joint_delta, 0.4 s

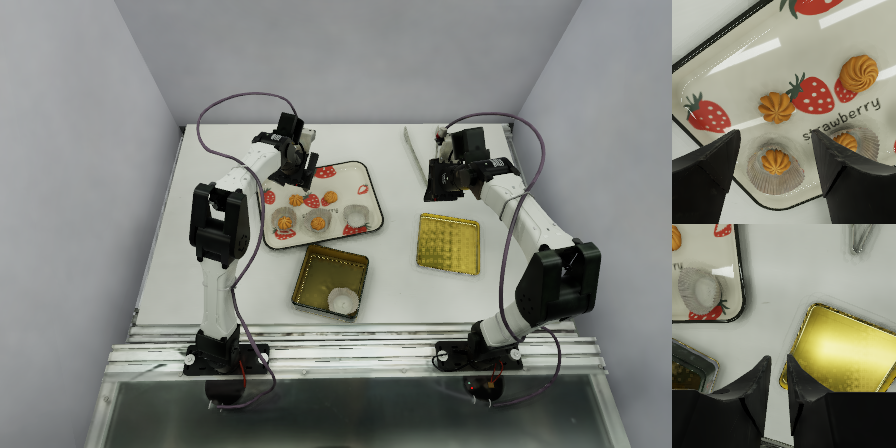R joints 10 89 75 -41 -9 8, 365 -204 168, 52 26 -82, 16 -97 -21, 14. L joints -18 124 105 -46 -1 0, 468 154 85, 40 -12 -91, -30 -95 0, 62. Camera -169 45 952, 50 -1 -86, -1 -100 0

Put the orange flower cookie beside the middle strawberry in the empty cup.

R500500500500500500501 L504543470548502503501
